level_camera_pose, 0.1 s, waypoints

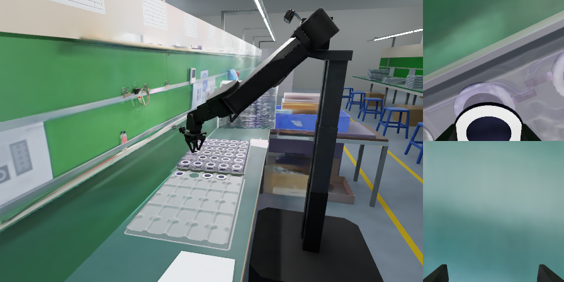R 125 347 1513, -26 96 1, 8 1 100, 57. L -81 430 1191, -1 100 0, 62 1 78, 38. Camera 472, 0 31 95, 100 0 0
R531587628474596501508501600057 L480608548499600500562501578038

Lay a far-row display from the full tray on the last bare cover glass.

R531587628475597502508500600057 L479604546500600499562501578034
